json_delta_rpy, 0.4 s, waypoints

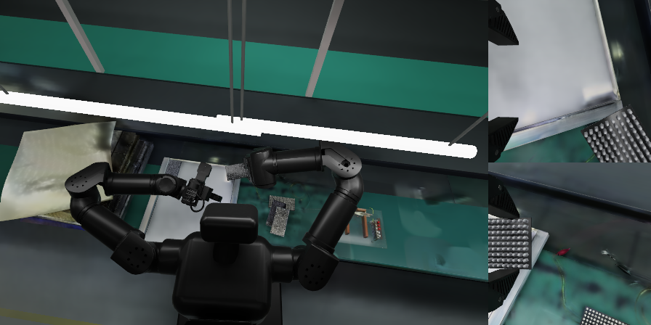R 449 -59 211, 40 14 -91, -88 -23 -42, 67. L 336 124 155, 34 -5 -94, -30 -95 -6, 91. Camera -147 -40 1260, 52 0 -86, 5 -100 2

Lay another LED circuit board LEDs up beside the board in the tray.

{"right": {"position": {"x": 0.3, "y": 1.3, "z": -0.4}, "rotation": {"roll": -1.2, "pitch": -0.2, "yaw": 1.8}, "grip": 0.52}, "left": {"position": {"x": 0.8, "y": -5.7, "z": -0.7}, "rotation": {"roll": 0.3, "pitch": -1.6, "yaw": -0.6}}}
